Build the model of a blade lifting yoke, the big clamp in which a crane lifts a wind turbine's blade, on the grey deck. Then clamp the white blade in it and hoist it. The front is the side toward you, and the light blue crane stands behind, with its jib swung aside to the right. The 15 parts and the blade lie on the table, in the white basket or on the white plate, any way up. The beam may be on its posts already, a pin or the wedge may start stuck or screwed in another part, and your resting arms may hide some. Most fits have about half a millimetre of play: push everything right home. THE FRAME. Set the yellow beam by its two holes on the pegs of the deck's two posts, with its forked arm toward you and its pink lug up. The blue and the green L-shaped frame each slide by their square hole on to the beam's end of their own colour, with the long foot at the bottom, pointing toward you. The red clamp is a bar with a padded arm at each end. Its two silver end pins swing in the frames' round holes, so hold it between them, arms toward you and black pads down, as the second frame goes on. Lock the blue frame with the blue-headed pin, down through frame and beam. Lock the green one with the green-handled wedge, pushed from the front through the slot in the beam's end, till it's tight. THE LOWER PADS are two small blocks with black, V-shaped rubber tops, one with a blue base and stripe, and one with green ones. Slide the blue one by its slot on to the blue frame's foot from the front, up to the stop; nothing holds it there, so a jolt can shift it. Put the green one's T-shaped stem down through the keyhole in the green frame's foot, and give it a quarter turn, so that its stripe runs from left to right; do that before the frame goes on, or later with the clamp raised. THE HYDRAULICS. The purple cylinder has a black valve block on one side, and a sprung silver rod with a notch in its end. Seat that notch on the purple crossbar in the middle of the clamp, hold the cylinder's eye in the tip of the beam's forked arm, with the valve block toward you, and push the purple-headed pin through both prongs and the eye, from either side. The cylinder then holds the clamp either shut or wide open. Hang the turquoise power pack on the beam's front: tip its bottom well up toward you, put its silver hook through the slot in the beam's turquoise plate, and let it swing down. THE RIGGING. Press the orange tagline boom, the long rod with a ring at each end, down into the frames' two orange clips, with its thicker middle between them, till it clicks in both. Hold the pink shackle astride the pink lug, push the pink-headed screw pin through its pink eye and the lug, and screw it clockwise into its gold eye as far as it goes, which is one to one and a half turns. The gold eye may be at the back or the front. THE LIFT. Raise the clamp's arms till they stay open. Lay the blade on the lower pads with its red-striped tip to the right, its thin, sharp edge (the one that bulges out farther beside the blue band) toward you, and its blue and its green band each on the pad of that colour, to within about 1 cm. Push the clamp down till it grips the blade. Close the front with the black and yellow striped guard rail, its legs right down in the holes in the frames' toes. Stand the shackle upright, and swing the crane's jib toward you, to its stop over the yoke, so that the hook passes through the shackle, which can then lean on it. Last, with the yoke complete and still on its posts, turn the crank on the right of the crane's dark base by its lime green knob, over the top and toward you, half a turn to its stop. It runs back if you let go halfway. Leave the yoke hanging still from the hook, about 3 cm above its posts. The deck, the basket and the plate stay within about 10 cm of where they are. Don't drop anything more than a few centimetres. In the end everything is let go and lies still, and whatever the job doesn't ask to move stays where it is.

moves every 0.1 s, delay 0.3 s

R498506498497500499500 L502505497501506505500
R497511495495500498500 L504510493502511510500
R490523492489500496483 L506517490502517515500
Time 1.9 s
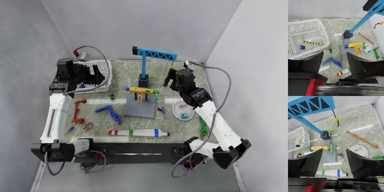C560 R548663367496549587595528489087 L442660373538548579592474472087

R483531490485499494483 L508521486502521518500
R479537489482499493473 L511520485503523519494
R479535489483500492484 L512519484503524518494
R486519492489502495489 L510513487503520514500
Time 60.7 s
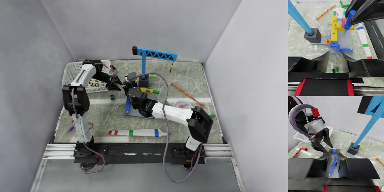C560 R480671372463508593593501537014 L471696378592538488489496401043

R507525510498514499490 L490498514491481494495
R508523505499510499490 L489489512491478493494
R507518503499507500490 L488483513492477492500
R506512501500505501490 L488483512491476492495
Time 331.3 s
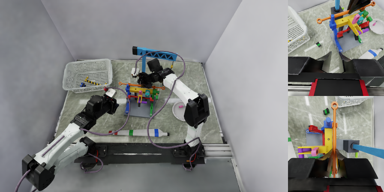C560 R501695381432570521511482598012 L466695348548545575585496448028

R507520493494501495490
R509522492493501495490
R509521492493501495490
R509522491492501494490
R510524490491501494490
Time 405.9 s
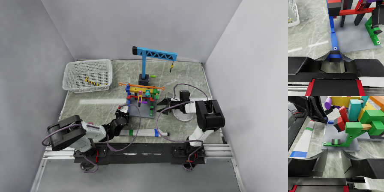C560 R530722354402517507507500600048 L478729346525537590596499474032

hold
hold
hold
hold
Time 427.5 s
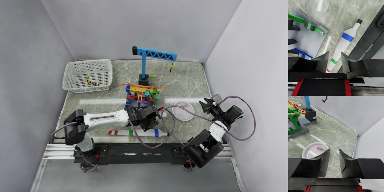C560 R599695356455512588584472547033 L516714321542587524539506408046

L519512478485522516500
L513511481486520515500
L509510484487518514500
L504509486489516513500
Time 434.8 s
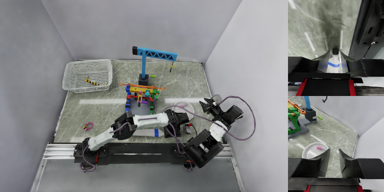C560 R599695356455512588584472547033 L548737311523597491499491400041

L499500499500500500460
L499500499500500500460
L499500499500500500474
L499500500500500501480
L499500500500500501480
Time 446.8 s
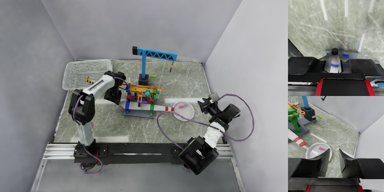C560 R595693356460519590587476544033 L462721361478597495512508599021

R477489498481521504500 L497502498495499501490
R478491498481522504500 L497502496495500501490
R479491498482523503500 L497503496495500501490
R479491499483523502500 L497503496496500501490
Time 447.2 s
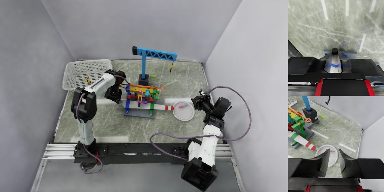C560 R583687356467532589590481540033 L462722363478597493512510599021

R479491500484524502500 L497503495496499502490
R477495501483524502500 L497502495497499501490
R475497501483524502500 L497502495497499501490
R486497500489521502500 L497502495497499501490
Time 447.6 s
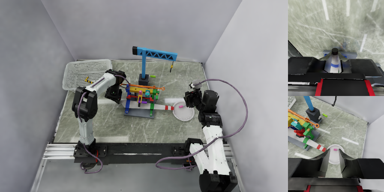C560 R570682355474545585593488535033 L462723364478597491512512599021

R484497500490521502500 L497502495497499501490
R480497498490520502500 L497503495497499501490
R476493501491517502500 L497503495497499501490
R470498502490515503500 L497504495497499501490
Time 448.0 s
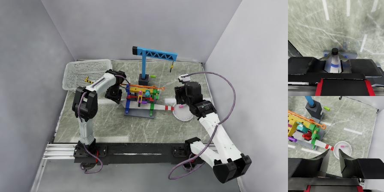C560 R559683356484562577597494525033 L462723364478597491512512599021

R471503501489516502500 L497504495497499501490
R471502501490515502500 L497504495497499501490
R465504501490514502500 L497504495497499501490
R466507501490515502500 L497504495
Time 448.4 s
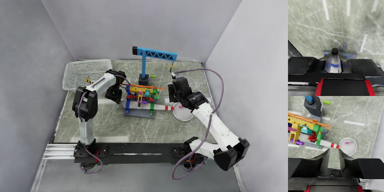C560 R549684356491572569599497516033 L462724364478597491512512599021

R471505501491514502500 L497503496
R471507501491513501500 L497502496
R474507500492512501500 L498501496
R477505500494511501500 L498500496
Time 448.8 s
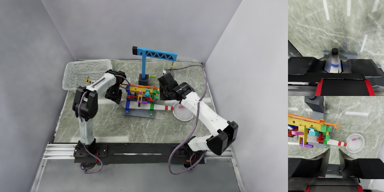C560 R537686356496581559600500508033 L462724364478597490512513598021

R479506500495509500500 L498500496
R483505500496508500500 L499500496
R484503500497507500500 L499501497
R487502499498506500500 L499501498
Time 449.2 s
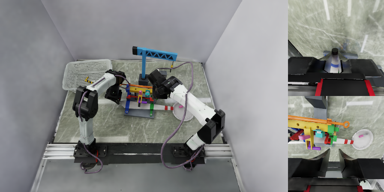C560 R528689357500587550600501499033 L461725363477597489511514598021

R488502499498505501500
R489501499498504501500
R489501499498504501500
R490501498499503501500
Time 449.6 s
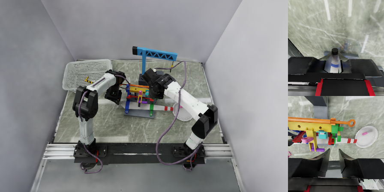C560 R524691358503589546600500494033 L461725363477597488511515598021

R489501498
R489501498499502500500
R490500499
R492500499
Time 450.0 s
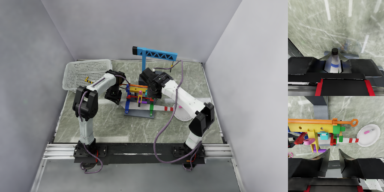C560 R522692358504590543600500491033 L461725363477596488511515598021

R495500497
R496498497
R495498498
R495498498
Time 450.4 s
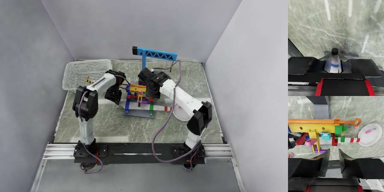C560 R520693358504591542599500490033 L461725363477596488511515598021

R496498499
hold
hold
hold
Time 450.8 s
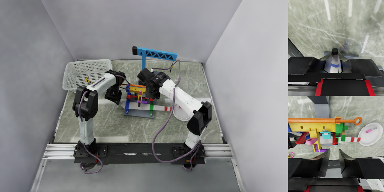C560 R519692358504591542599501490033 L461725363477596488511515598021

hold
hold
hold
hold
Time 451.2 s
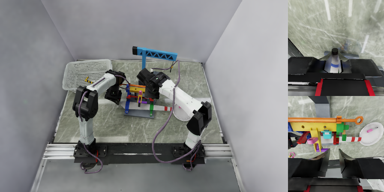C560 R519692357503591542599501489033 L461725363477596488511515598021

hold
R501502503 L500500500501500500522
R501504505501501500500 L500500500500500500522
R501506506 L500499501501500500520
R501508507 L500499502
R501510507 L500499502
R501512507 L500499502
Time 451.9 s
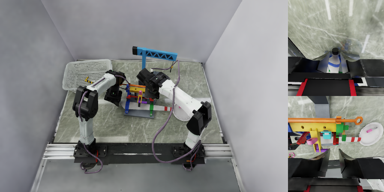C560 R519693358504590542599501489033 L461725362478597487511516598041

R503515507 L496494501500501501500
R504516507 L492490500
R504516508 L487484499
R505516508 L483478498499502502500
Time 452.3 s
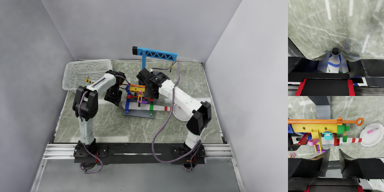C560 R518693359503590543599502489033 L461725362478597487511516598042

R505516508 L477469497
R505516508 L473461497501504501500
R505515508 L466457498504505500500
R505515507 L461457499506507499500
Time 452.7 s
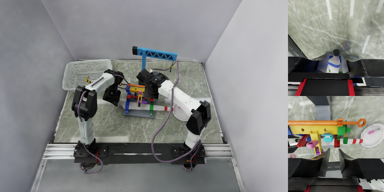C560 R518696360503590543599502489033 L458724361477596485510518598042

R505513506 L469467499505507500500
R505511504 L467474503506508500500
R504509504 L466480506505509501500
R505509503 L460480511507509500500
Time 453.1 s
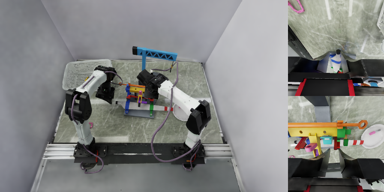C560 R518698361504590544599502488033 L449713362480597488511514598042

R505509503 L468483510506508501500
R505509502 L469482516508508501500
R505507502 L470483523509508501500
R502504501 L464481530511508501500
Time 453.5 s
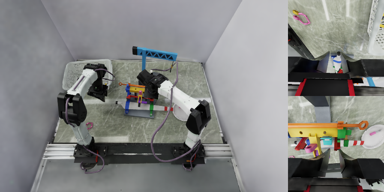C560 R518698361503590544599502488033 L439708363481598492514511598042

L470483526510506501500
L472487530509506502495
L473490533509507502495
L468490541510506502500
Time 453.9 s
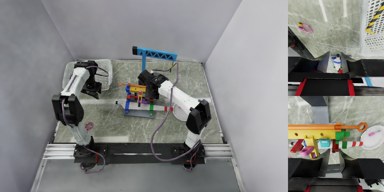C560 R520700362505590543599501488033 L429704366482598498517506598042

L472494534508505502500
L474497536507505502500
L478498539508506502500
L475497547510506503500
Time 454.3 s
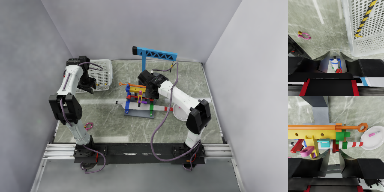C560 R519700362504590544599501489033 L421700373482598505520499598038

L478499539508504502500
L480500541509504503500
L482502545510504503500
L481502551512505503500
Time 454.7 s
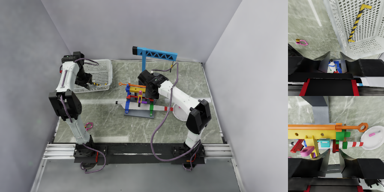C560 R519700362504590543599501489033 L414700382481598510522494597038

L483506556513505504500
L486508558514505505500
L491508555514505506500
L498512552514505506500
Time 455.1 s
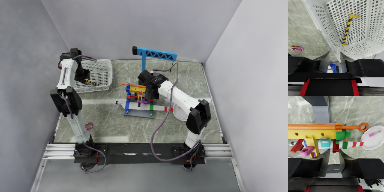C560 R519700362504590543599501489033 L409701392479596516524489596038

L503515549514505507500
L505516539512504507500
L509518529509504507500
L507525519503504507500
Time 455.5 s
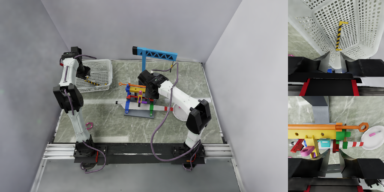C560 R519700362504590543599501489033 L406705404478594525527482595038

L503526515500503507500
L498527515499502507500
L496531514497502507500
L497529512496502506500
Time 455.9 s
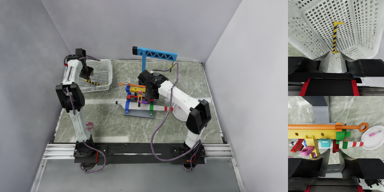C560 R519700362504590543599501489033 L409711408476593528530479593038

L498524512497503506500
L499515514499503505500
L499508515501503505500
L499505514501503505500
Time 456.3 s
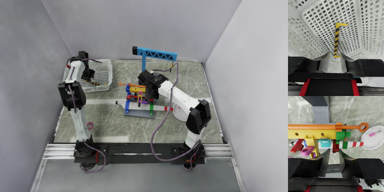C560 R519700362504590543599501489033 L408720408473594522530486594038

L499507511500503505500
L500506510500502505500
L501508509500502504500
L501508509499502504500
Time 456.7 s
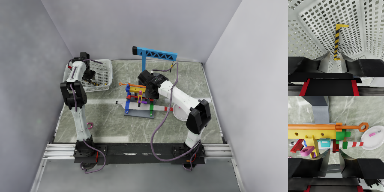C560 R519700362504590543599501489033 L407723410472594521531488594038

L501506509500502504500
L501504509500502504500
L501502507501502504500
L502501508501503503500
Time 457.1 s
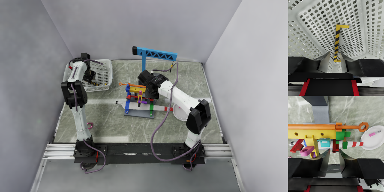C560 R519700362504590543599501489033 L407725410471594519531490595038

L502501508501503503500
L502501508501502503500
L502501507501502503500
L501501505
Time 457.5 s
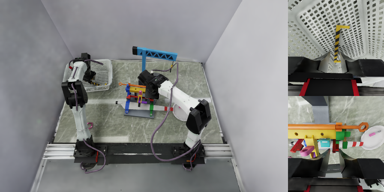C560 R519700362504590543599501489033 L406726410470594519531491595038

L499500503
L498499503
L498499503
L498499502
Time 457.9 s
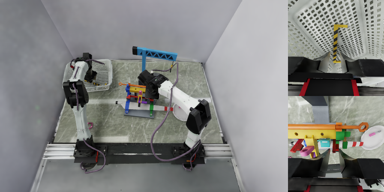C560 R519700362504590543599501489033 L408727411469593519533492594038

hold
hold
R499499500500500499491 L498504502501501500500
R498499500500500498491 L498507503500502501500
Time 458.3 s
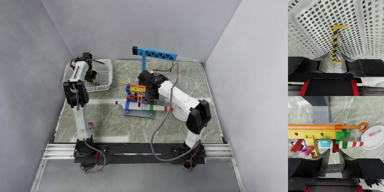C560 R519700362504590543599501489033 L407726412468593520534492594038

R498499500500500499484 L499511503
R498499502500500499489 L499515501498502501500
R497498503501500500486 L498516499
R498498503501500499492 L498515498498501501500
R499498503501501499495 L498513498
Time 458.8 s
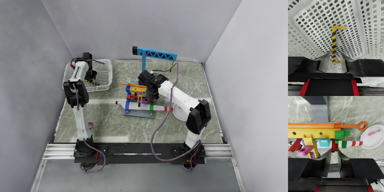C560 R520701361505591542599500489019 L407727413468592521535491593038

R500498503 L498514497497501501500
R500498503 L498516495496500500500
R500499502 L498517495496500500500
R500499502501501499504 L499514496496500500500
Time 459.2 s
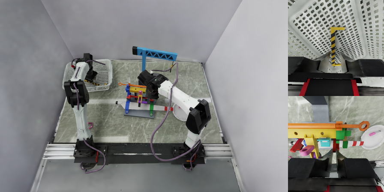C560 R519700361504591542599500489012 L407729414467592521536491593038

R500499502 L499511497
R500499502 L499507498
R500499502 L499503498
R501499502 L499502498
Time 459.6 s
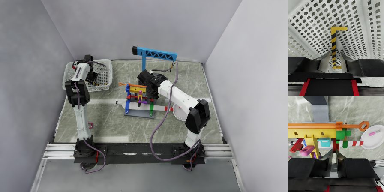C560 R519700361505591542599500489012 L406734413467593518537495593038

R500499502 L499502498
R500499502 L499502498
R500499502 L499502498
R500499502 L499502498
